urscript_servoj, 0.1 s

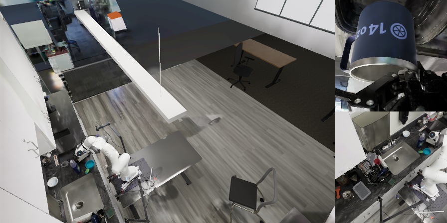R joints -61 35 4 -105 -101 165 110, 416 -616 300, 16 -68 -71, 97 25 -2, 9. Camera 81 1093 2381, -38 -58 -72, -84 54 0
servoj([-1.0668, 0.6110, 0.0688, -1.8275, -1.7561, 2.8809, 1.9244])
rq_move(229)

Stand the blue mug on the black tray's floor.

servoj([-1.0653, 0.6312, 0.0655, -1.7936, -1.7175, 2.8727, 1.8576])
rq_move(255)
